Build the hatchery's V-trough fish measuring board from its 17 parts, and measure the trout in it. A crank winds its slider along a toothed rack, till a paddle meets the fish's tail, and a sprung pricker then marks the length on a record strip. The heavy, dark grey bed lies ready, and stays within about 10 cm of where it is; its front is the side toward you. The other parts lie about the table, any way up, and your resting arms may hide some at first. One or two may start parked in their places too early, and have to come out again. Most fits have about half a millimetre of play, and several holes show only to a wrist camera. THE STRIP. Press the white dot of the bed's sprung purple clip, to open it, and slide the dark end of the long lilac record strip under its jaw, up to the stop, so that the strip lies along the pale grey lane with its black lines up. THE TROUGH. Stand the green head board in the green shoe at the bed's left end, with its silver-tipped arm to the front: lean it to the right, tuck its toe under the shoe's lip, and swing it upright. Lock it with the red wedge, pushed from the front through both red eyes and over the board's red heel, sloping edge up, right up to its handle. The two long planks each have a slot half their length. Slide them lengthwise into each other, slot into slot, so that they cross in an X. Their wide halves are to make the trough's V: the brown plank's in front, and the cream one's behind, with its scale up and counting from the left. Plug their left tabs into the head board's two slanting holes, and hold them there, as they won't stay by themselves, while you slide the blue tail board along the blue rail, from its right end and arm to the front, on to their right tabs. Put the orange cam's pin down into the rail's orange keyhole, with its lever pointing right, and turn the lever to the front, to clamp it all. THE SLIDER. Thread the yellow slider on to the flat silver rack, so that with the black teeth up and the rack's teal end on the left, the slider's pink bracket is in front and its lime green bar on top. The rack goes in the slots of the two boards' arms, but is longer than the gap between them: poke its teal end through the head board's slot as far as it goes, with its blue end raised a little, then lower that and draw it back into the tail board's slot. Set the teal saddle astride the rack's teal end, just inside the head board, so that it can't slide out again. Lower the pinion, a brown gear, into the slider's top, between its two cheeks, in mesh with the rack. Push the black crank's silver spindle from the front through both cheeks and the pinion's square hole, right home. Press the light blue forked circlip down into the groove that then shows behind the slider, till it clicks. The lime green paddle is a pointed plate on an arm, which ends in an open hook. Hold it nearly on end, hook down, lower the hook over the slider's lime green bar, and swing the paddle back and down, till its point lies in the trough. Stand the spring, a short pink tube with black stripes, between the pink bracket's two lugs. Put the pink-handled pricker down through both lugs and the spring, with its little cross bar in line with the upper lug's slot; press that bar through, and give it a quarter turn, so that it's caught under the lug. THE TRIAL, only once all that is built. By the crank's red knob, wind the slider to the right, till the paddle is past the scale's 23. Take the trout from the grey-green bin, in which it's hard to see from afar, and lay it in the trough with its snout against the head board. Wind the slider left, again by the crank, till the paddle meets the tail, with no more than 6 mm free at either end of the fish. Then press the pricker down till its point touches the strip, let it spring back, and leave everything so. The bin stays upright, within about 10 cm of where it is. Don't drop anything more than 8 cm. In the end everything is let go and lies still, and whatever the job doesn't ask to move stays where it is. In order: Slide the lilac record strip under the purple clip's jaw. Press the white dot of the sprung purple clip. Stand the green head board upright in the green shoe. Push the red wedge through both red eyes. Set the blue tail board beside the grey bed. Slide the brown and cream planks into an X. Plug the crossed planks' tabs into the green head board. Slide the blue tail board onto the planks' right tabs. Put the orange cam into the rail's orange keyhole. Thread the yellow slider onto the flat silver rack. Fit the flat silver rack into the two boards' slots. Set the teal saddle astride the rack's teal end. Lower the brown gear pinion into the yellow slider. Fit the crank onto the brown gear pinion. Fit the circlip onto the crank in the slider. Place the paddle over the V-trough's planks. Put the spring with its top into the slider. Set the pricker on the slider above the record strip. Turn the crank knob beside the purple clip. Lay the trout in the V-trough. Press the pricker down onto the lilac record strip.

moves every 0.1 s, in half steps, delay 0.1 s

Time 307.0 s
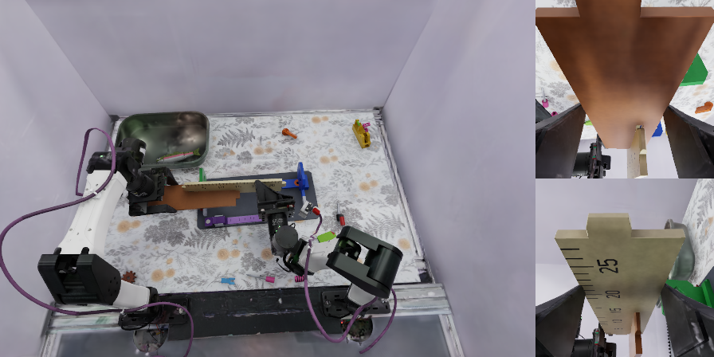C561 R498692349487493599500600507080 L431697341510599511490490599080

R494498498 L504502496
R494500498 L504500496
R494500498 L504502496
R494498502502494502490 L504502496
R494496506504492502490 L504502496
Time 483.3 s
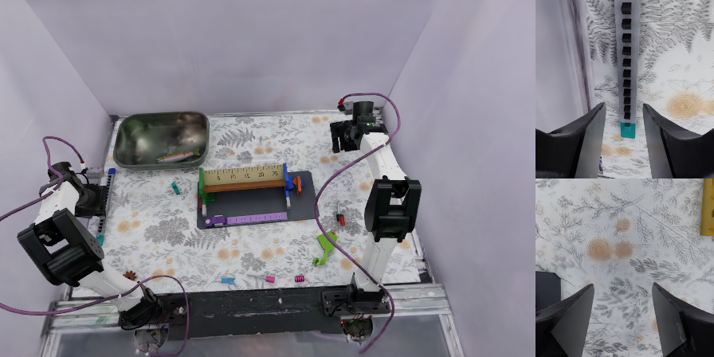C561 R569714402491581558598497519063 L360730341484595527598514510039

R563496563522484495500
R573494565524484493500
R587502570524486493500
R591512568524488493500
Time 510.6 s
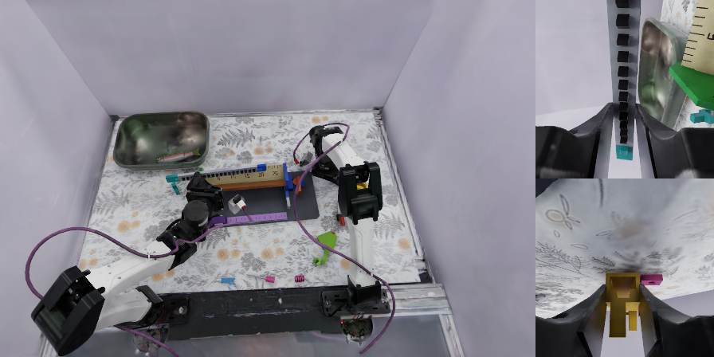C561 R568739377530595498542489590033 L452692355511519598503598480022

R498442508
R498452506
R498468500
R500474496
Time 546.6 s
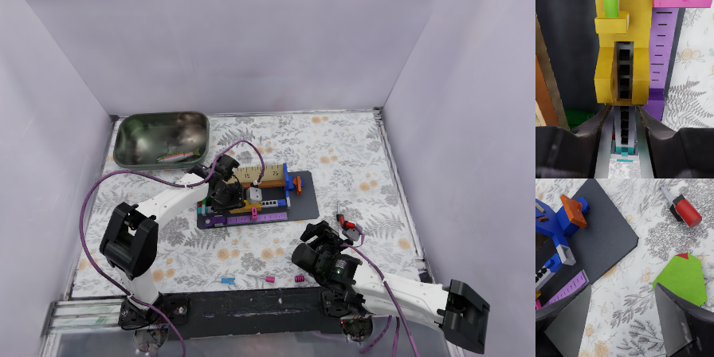C561 R543720326519544588578547459068 L468729346529595509512505401022

L514500501
L516498501
L518498501
L522498501
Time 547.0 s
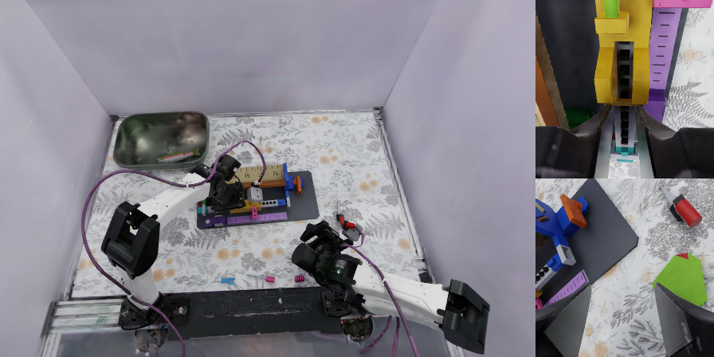C561 R543720326519544588578547459068 L469729347527596509513505401022

L528498501
L532496501500504496490
L528496501500506494490
L528494501500506492490
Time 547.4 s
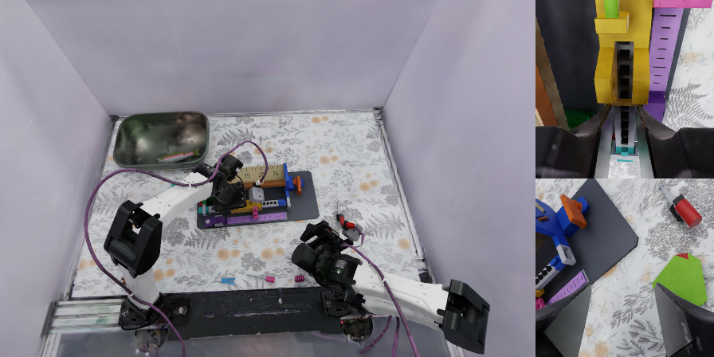C561 R543720326519544588578547459068 L469729347525596509514505401022

L526492501500506490490
L526492501500506490490
L526492501500506490490
L526492501500506490490
L526492501500506490490
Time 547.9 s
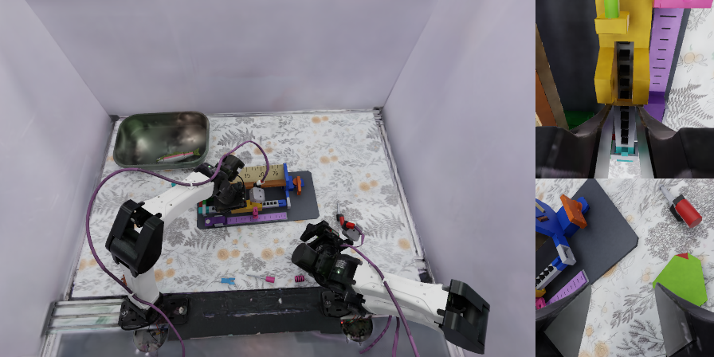C561 R543720326519544588578547459068 L469729347524597508514505401022

L524494501500504490490
L518494501500504492490
L516496501500504492490
L516496501502504492490
L516496501500504492490
L516496501500502492490
L516496501500502492490
L516496501500502492490
L516496501500502492490
L514496501500502494490
L514496503502502494490
L514496503502502494490
L514496501500502494490
L514496503500502494490
L514496503500502494490
L510496502500502494490
L504496502500502492490
L500496502500502492490
L496496502500504492490
L492496500500504492490
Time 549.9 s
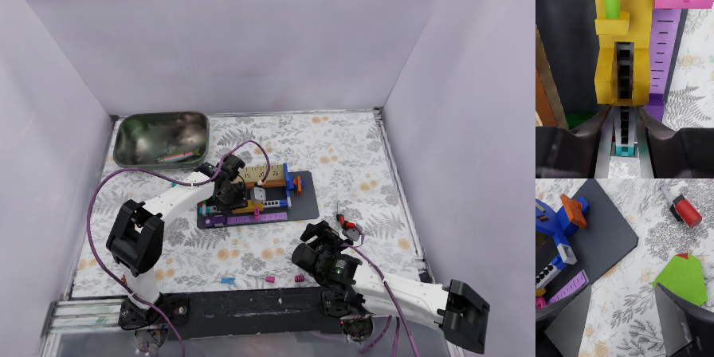C561 R543720326519544588578547459068 L470729347526596508513505401022

L486496499500502492490
L486496499500502494490
L488496499
L488496499
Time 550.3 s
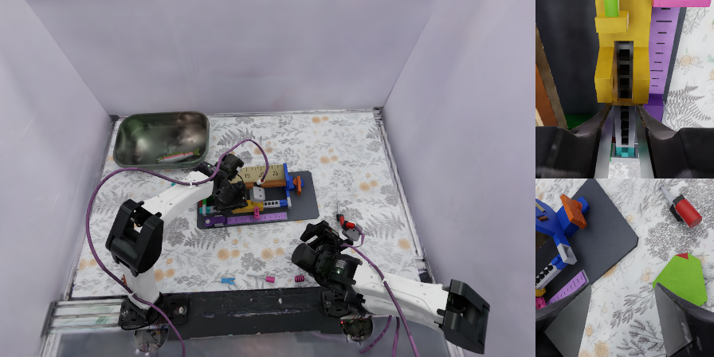C561 R543720326519544588578547459068 L470729347527596507513503401022

L488496499
L488496499
L488496499
L488496499
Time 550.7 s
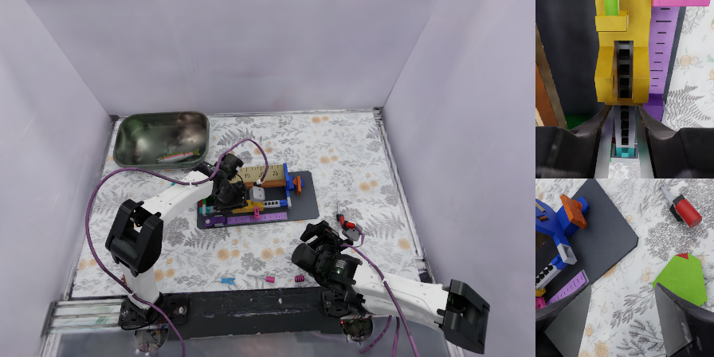C561 R543720326519544588578547459068 L470729347528596506512503401022

L488498499
L488498499
L480502499502498508490
L478502501502496510490
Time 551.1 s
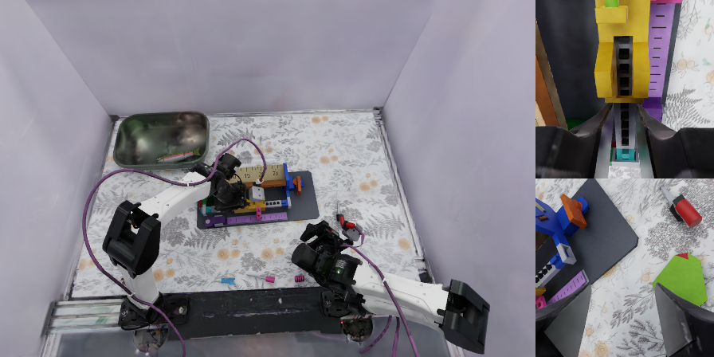C561 R543720326519544588578547459068 L471729346533594506511503401022

L480502501502496510490
L480502499500496510490
L486502499500498506490
L494500498498500504490
L500500498498500502490
L506500496498500500490
L510500498
L514500501
L518500501498500498490
L520498501
L520498501
L520498501
L520498501
L520498501
L520498501
L520498501
L518498501
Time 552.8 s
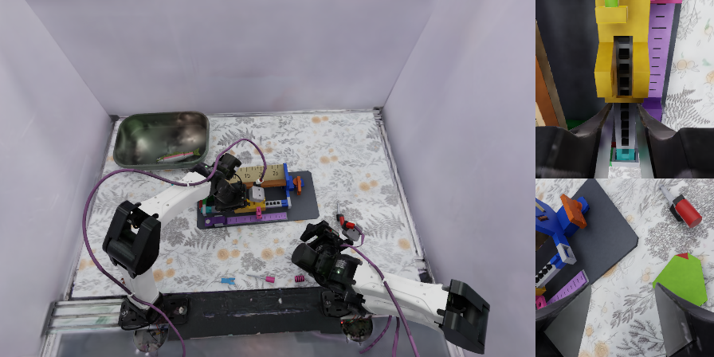C561 R543720326519544588578547459068 L472729346533594506511503401022

L514498501
L506498500
L506498500
L506498500
L506498500
L506498500
L506498500
L506498500
L506498500
L506498500
L506498500
L500500502
L496500504500498500490
L496500504500498500529
L496500504500498500529
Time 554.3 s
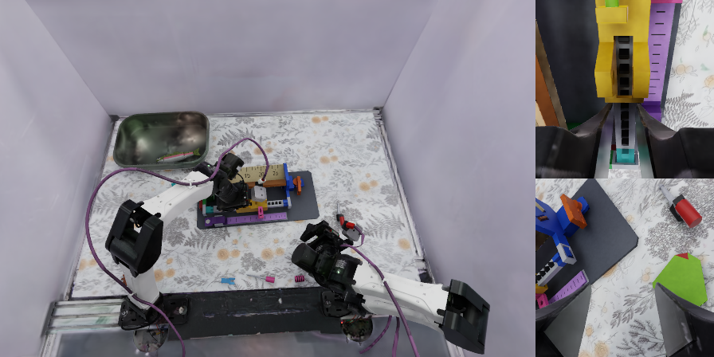C561 R543720326519544588579547459068 L473728347533594506511502401022

L496502504500498500527
L460524494495494514500
L435542485489490524500
L433542485489490524500
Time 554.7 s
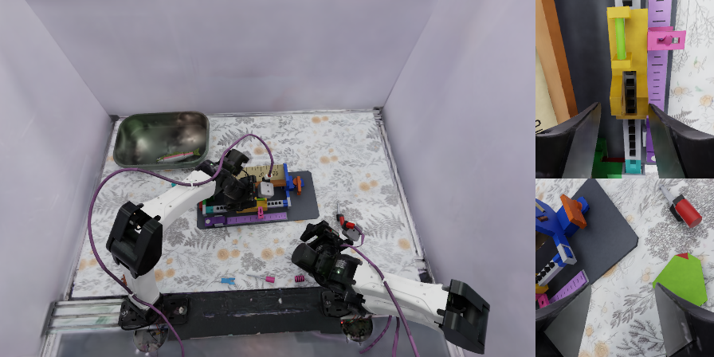C561 R543720326519544588579547459068 L481724349543590508507506400049

L439538487491492524500
L449514486493496520500
L463492484495500514500
L471464485496502510500
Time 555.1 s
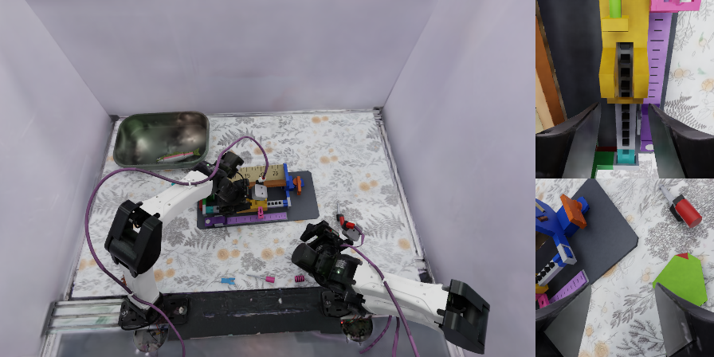C561 R543720326519544588579547459068 L474727347535593505511501401049

L472442489498502506500
L476412491500504504500
L482388497502504500500
L490366506506506498500
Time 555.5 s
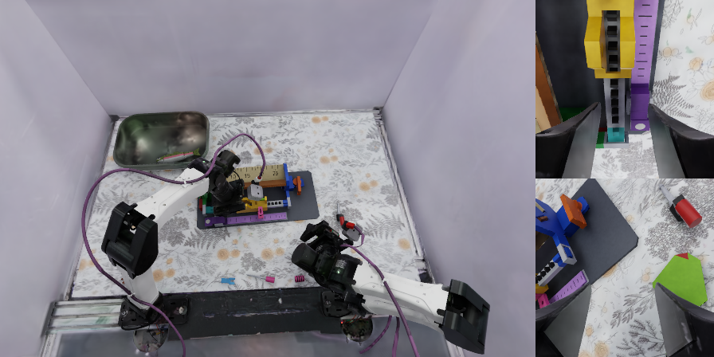C561 R543720326519544588579547459068 L470722344531595501513497401049

L491358512508508498500
L471396527508502498500
L448440538506498502500
L430484543500492504500
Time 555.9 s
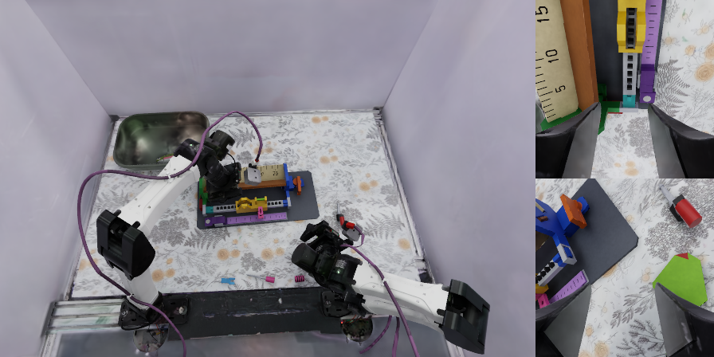C561 R543720326519544588579547459068 L468703348534594507513503401049

L424502547500492506500
L429510555502492504500
L436520553502494504500
L432526553500494506500
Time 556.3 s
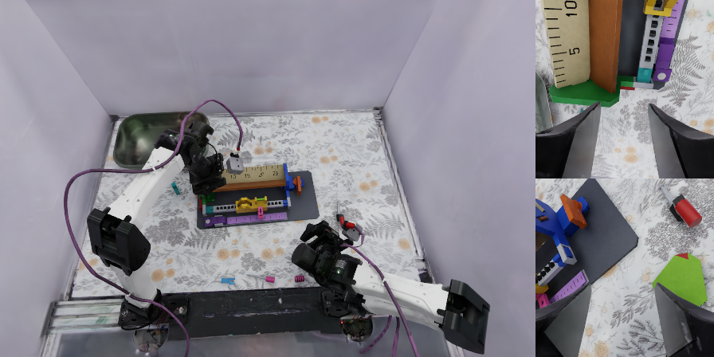C561 R543720326519544588579547459068 L455702354531595509523502403049

L430526553502494504500
L440522549502496504500
L436524547504496504494
L434528547504496504494
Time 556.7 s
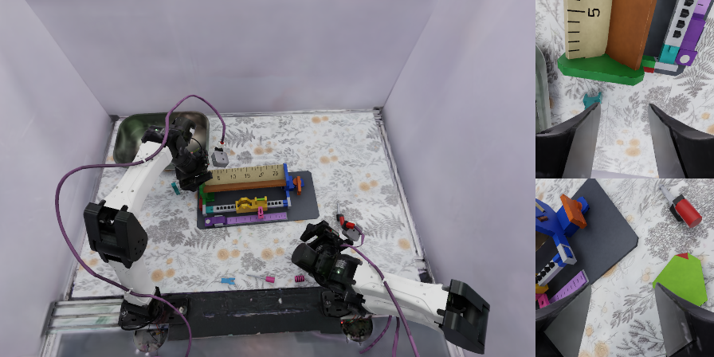C561 R543720326519544588579547459068 L444706359529595509530500405049

L436528545504496502495
L430536547504496502500
L432542545504496502500
L436544541504496502500
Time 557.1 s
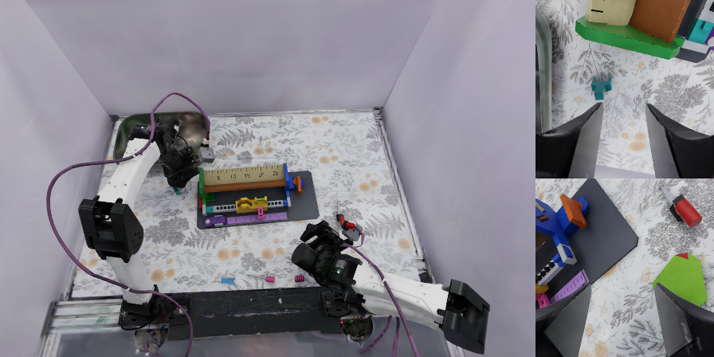C561 R543720326519544588579547459068 L432709363527596511537500407044

L454538534
L467542525502500502500
L477546517
L479548513498502502500
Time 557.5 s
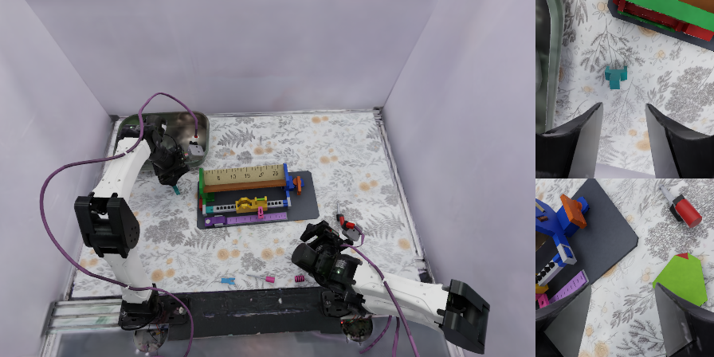C561 R543720326519544588579547459068 L424713366527595513541501409044

L479546513
L481540517500502502500
L483538513
L485536513498502502500
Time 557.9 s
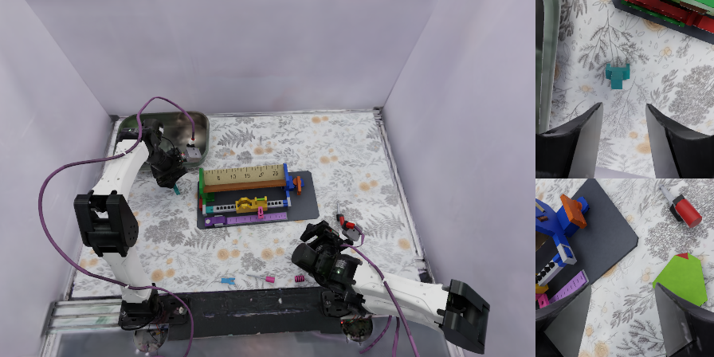C561 R543720326519544588579547459068 L421717366526596513543500410044

L487534511
L487534511
L490532510
L492528510
